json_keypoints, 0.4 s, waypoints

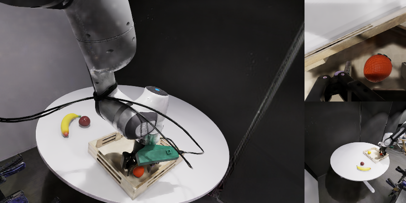R 554 -222 22, 0 0 -100, -85 53 0, 77. Camera 106 -480 578, 77 46 -44, 58 -79 20
{"arm": {"points": [553.7, -222.0, 142.3, 595.2, -247.4, 22.3, 512.6, -196.2, 22.2]}}

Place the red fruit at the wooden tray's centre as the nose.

{"arm": {"points": [552.3, -222.2, 143.1, 574.5, -235.6, 22.9, 529.3, -207.5, 23.3]}}
